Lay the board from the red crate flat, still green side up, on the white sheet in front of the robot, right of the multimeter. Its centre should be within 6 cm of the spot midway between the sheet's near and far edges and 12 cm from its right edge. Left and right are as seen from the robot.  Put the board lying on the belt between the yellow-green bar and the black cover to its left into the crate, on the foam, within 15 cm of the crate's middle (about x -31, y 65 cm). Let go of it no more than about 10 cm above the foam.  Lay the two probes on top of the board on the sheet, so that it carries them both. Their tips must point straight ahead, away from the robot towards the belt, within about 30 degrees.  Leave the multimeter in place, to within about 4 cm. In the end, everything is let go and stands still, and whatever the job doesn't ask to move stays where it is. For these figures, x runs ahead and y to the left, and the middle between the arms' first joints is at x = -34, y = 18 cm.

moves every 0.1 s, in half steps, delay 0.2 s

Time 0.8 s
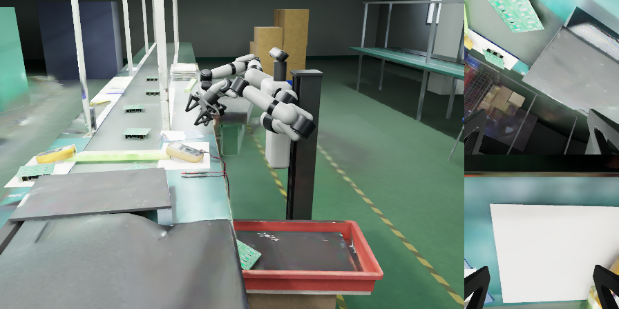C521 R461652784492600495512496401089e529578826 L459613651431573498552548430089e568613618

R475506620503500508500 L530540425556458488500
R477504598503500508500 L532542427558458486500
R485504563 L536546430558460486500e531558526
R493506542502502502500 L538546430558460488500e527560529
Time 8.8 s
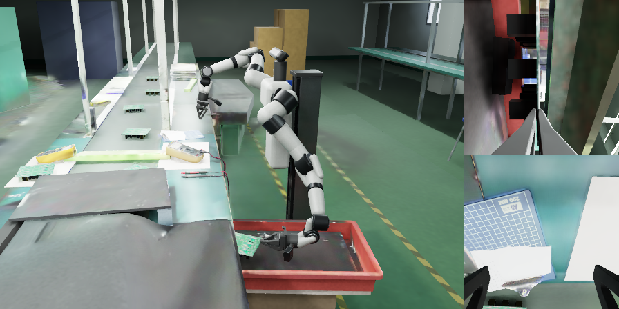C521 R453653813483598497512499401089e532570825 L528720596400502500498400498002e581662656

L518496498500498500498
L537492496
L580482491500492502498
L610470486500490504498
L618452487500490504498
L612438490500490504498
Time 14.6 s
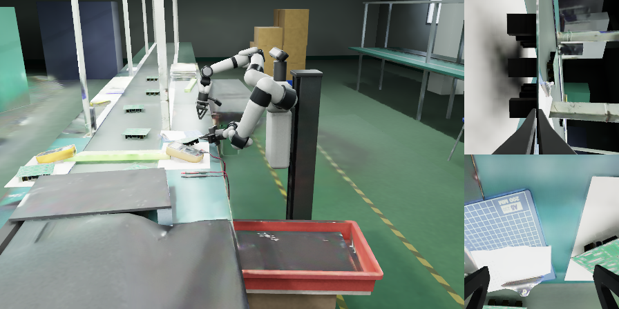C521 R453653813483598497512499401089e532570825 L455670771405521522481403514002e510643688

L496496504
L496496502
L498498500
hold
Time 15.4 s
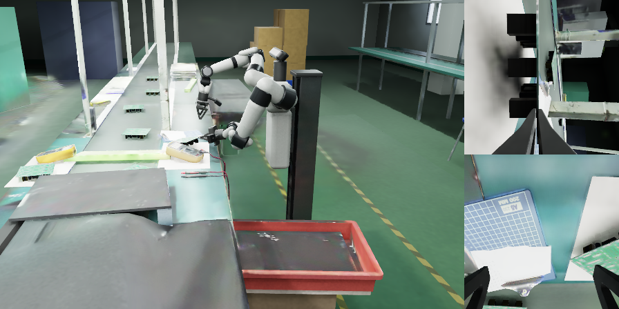C521 R453653813483598497512499401089e532570825 L455670771405520522483403515002e510643688

L502500500500498500532
L504502500500500498521
L506500499500500498530
L506502497498500500521
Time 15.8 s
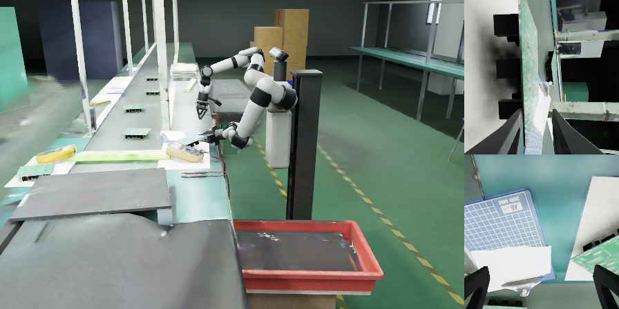C521 R453653813483598497512499401089e532570825 L455670771405520522483403515035e510644688

L506502497500498498529
L506502499500500498519
L521498494500500498510
L537494492
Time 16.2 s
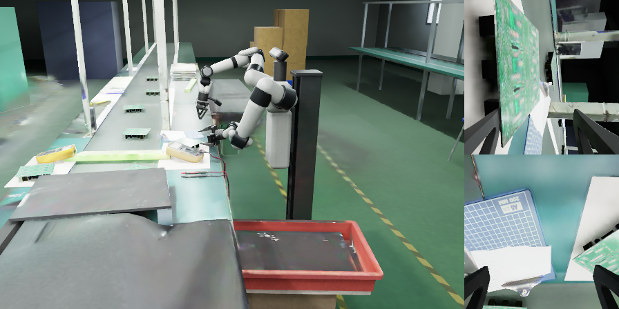C521 R453653813483598497512499401089e532570825 L455669771404520522483402514072e510643688

L541496490
L534496488
L519500490
L509506495
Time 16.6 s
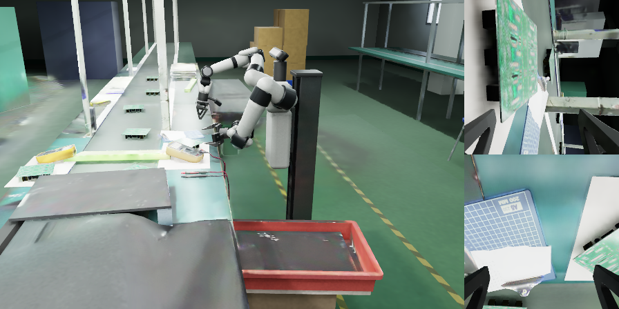C521 R453653813483598497512499401089e532570825 L462667770404519522483402513072e510643688

L501508494
L503508494
L503508494
L503508494
L502506496
hold
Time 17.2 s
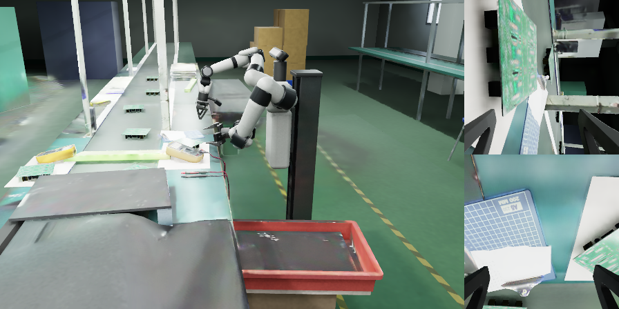C521 R453653813483598497512499401089e532570825 L463667770405520522483402513072e510643687

hold
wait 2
L494484495502502502500
L491468493
L480430484508506503500
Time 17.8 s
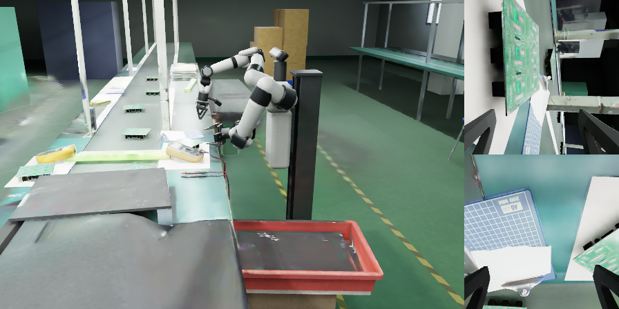C521 R453653813483598497512499401089e532570825 L463667769405520522483402514073e509642686

L470400477513508506500
L459402453513506506500
L463426436508504503500e481450419
L460454407504498502500e498458405
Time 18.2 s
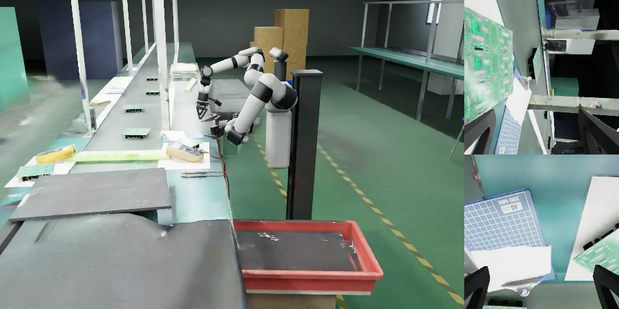C521 R453653813483598497512499401089e532570825 L459650764405516528485401506073e505635677

L457462397504496504500
L457480383504492502500
L459490375502490500500
L462504371500488498500
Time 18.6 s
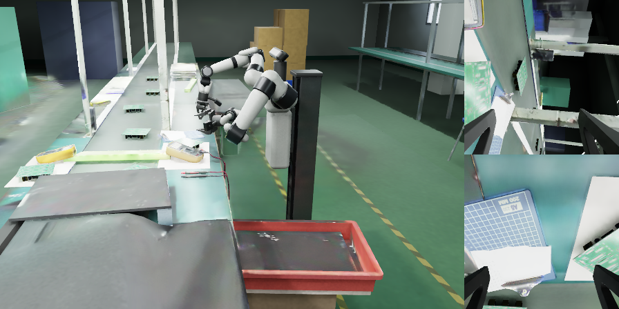C521 R453653813483598497512499401089e532570825 L452642748405514527487401503073e506629660

L464512371498486498500
L462520373496482498500
L459524377496480496500
L458538385490476495500
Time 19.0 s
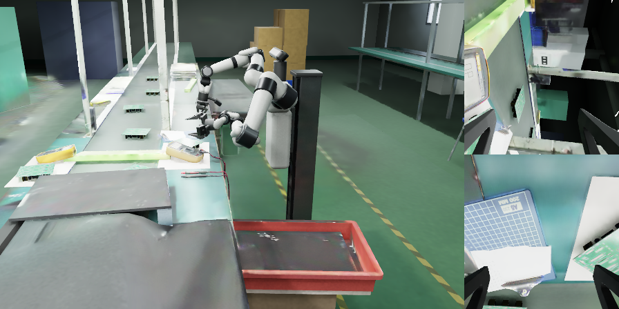C521 R453653813483598497512499401089e532570825 L443642719402514517486401502073e518626641

L456546389487472494500
L453560394483468494500
L451566394481464494500e496524514
L460568423487472493500e498534518
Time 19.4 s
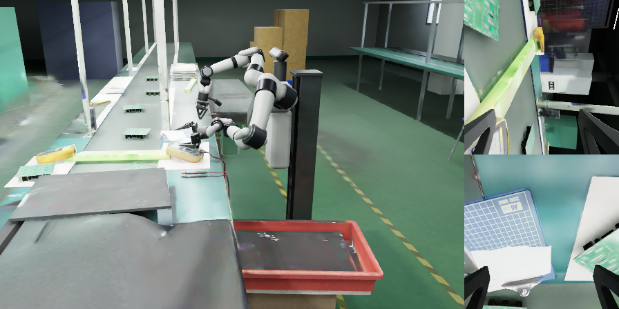C521 R453653813483598497512499401089e532570825 L435648699402517500483402507073e523625635

L469558452494484497500
L483544476498494498500
L487534489
L494516501
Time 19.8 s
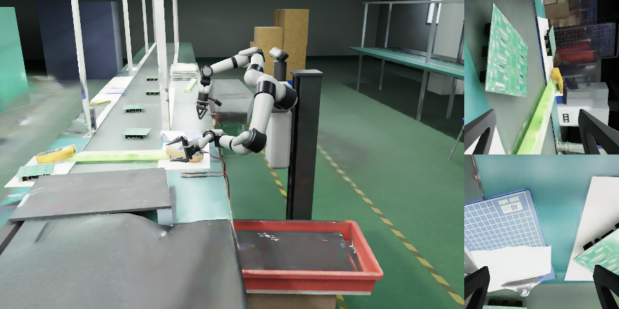C521 R453653813483598497512499401089e532570825 L427662682404520479477404513073e523630636

L496506504
L497500506
L497500506
L497502506
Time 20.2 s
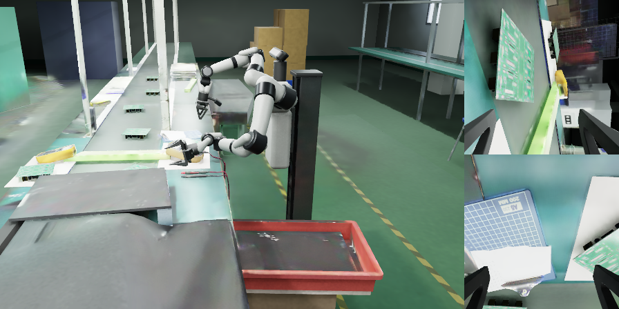C521 R453653813483598497512499401089e532570825 L426664681404520480477404513073e524631637

L497500506
L498502504
hold
hold
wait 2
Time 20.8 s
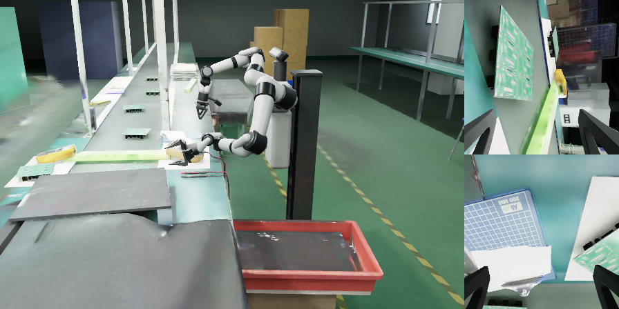C521 R453653813483598497512499401089e532570825 L426664682404520480477404513073e523632638

hold
L490512499502498498500
L482524498503498494500
L472536499503498490500
L466544500506496487500
L464532498505496490500
L468522500503500494500e492520521
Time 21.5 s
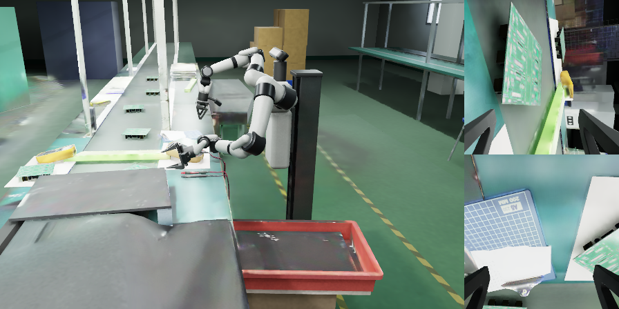C521 R453653813483598497512499401089e532570825 L420670681406526479472405510073e522634640

L468512497e494518517
L470510495
L474506497
L476500497
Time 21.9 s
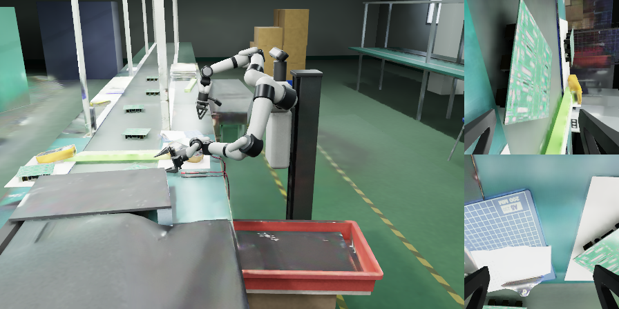C521 R453653813483598497512499401089e532570825 L413674680407529479469405509073e519637644

L486494498498500500489
L494494501496500498489
L498492504492502497476
L497488506490504499482
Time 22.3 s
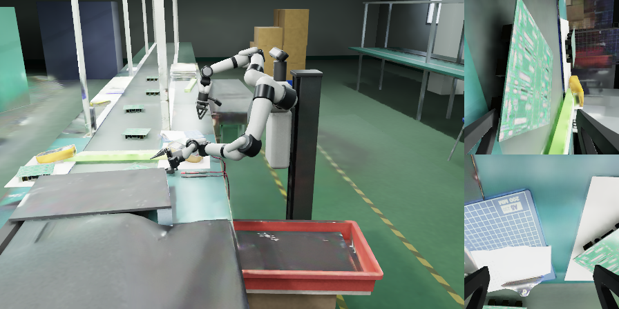C521 R453653813483598497512499401089e532570825 L410674679407529478469406509062e518637645

L497486506490504499473
L498482502490502499483
L498482502490502499475
L498482498492502501484
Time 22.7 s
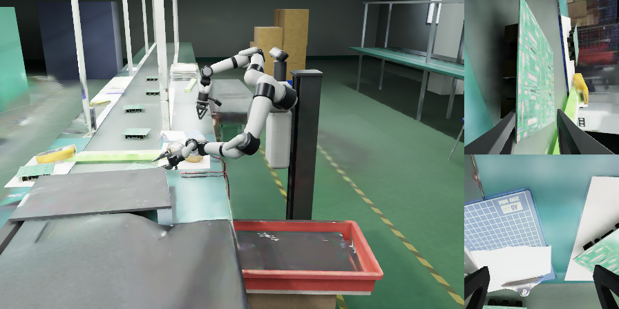C521 R453653813483598497512499401089e532570825 L410673680407530479466407515025e516635645

L498484498496500502483
L500486498498500500492
L502484498
L502480496
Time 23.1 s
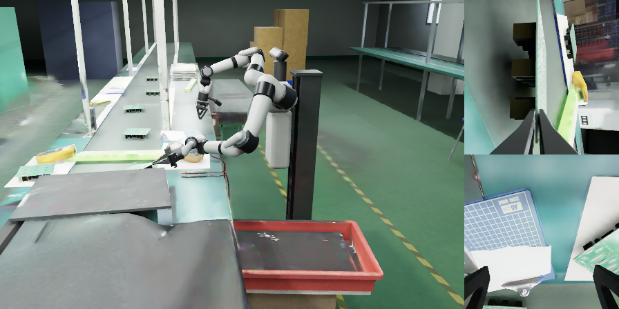C521 R453653813483598497512499401089e532570825 L409671681407529479467407518004e515633645

L505476494
L505474494
L500478496
L498482496
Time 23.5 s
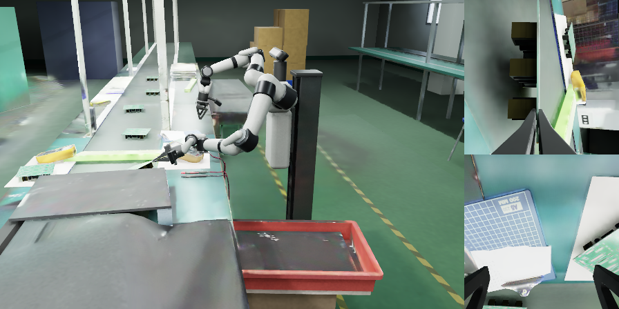C521 R453653813483598497512499401089e532570825 L410668681407531480466408518003e515631644

L500490496
L500490496
L500490496
L500492496
L500494498
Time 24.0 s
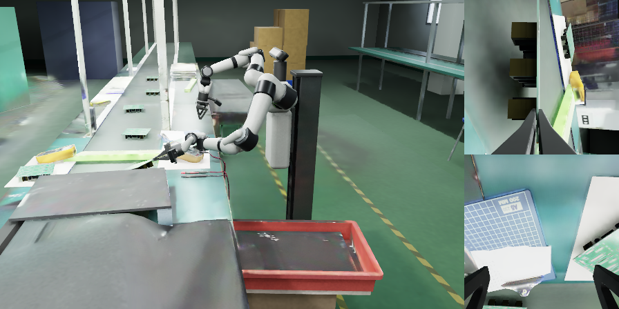C521 R453653813483598497512499401089e532570825 L410667681407530480466408518003e515630644

L500496500
hold
hold
hold
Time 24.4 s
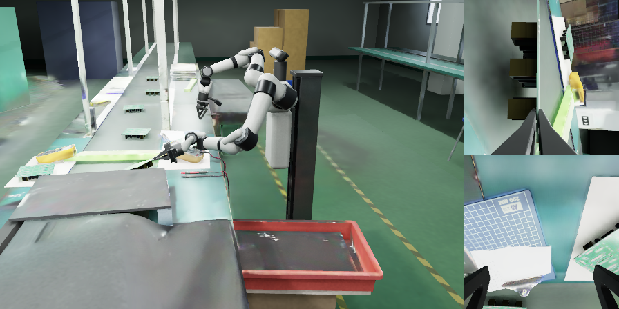C521 R453653813483598497512499401089e532570825 L410667680407530479466408518003e515630642

hold
L496484502503506506498
L492468503507514513498
L483440504518528522498
L482420502525538529498
L484412496524542535498
L488418497525544533498e556530470
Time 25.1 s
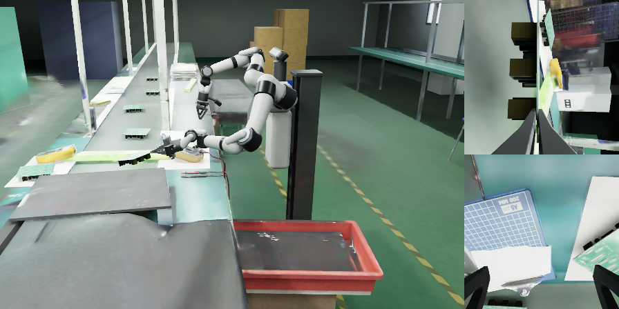C521 R453653813483598497512499401089e532570825 L407653683401516500484402512002e520630637

L507434487523542529498e559538474
L529452477519538528498
L550474467515538524498
L556478448513532524498e571572510
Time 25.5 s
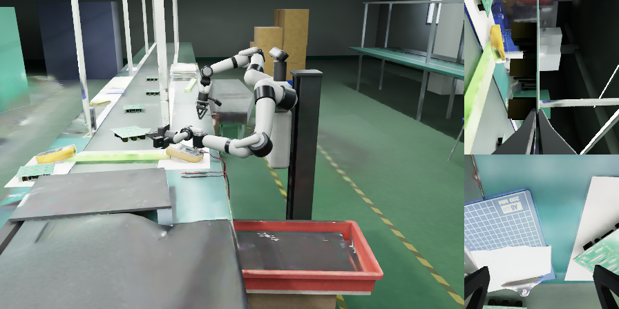C521 R453653813483598497512499401089e532570825 L407635681406490532510401498002e531634631

L573492440510530521498e572580524
L587506441510530517498
L596510430508528517498
L602510419506526519498
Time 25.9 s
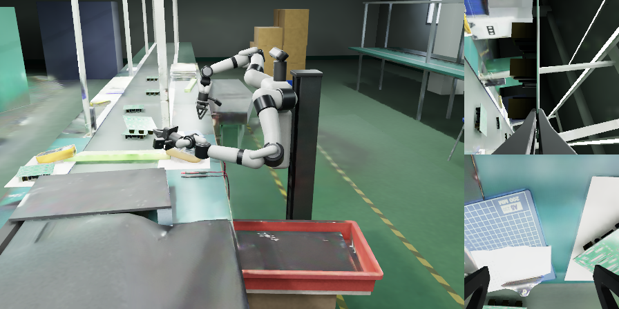C521 R453653813483598497512499401089e532570825 L421629669419473552525404490002e544644631

L608514411506522519498
L612520414502520516498
L612526414498514514498
L614528418501512512498e547508507
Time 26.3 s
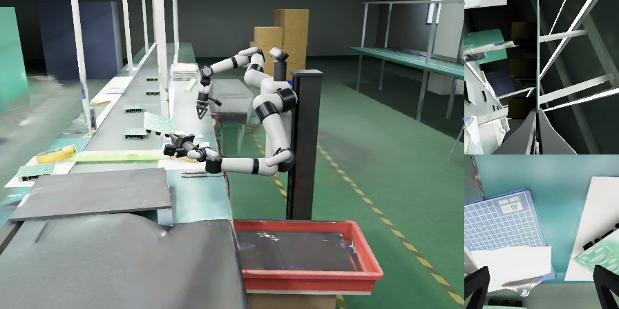C521 R453653813483598497512499401089e532570825 L442629652434461565537409483002e555648633

L617532422501506508498e553512514
L615532420501500508498
L619540425503496506498
L619546429502492502498e588482504
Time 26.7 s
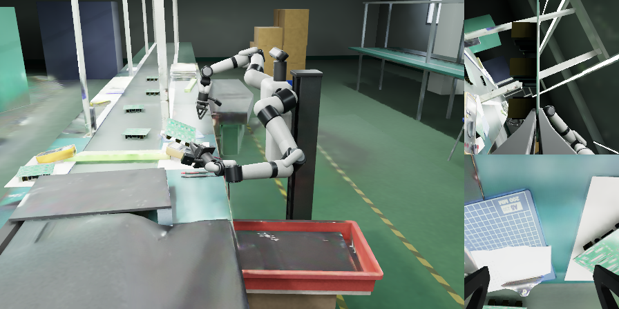C521 R453653813483598497512499401089e532570825 L465633636442458570545412485002e566648632

L622550433502486500498e602478509
L622556437498480498498
L623558439502476496498
L623562439505472492498
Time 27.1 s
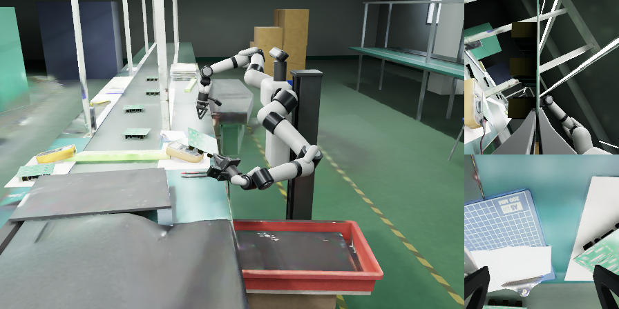C521 R453653813483598497512499401089e532570825 L489642622437458565549413491002e582646636

L626562437505466490498
L625562439507464489498
L627562442510460485498e551516568
L627562444512456483498e536526572
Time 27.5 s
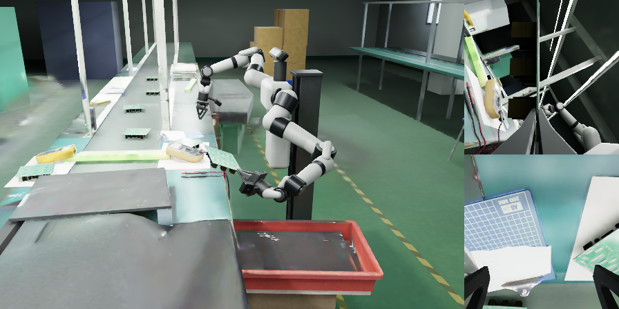C521 R453653813483598497512499401089e532570825 L512654610422462549544410500002e596646645

L627562444516452482498
L625564447519450478498
L622568451519448474498
L617572459519448472498
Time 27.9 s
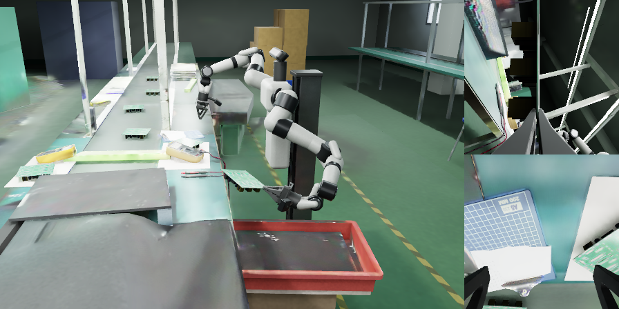C521 R453653813483598497512499401089e532570825 L536668598406474520528404505002e602650658

L604574469515452473498
L591574478513458477498
L571576494508466479498
L560576503504472480498
